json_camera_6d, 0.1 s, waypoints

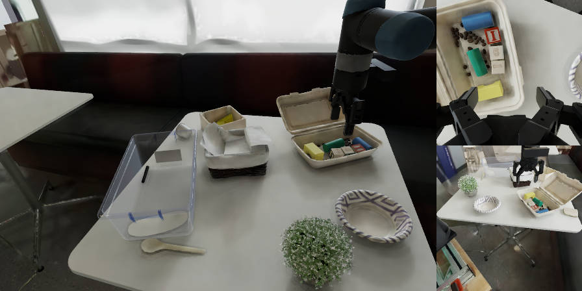R 330 -57 717, 8 83 55, 3 55 -83, 80. Camera 517, -8 -83 -55
{"arm": {"position": [0.330, -0.057, 0.717], "rotation": [0.996, -0.084, -0.025, 0.026, 0.551, -0.834], "gripper": 0.080}}

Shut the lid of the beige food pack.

{"arm": {"position": [0.319, -0.140, 0.806], "rotation": [0.981, -0.165, 0.099, 0.173, 0.533, -0.828], "gripper": 0.085}}
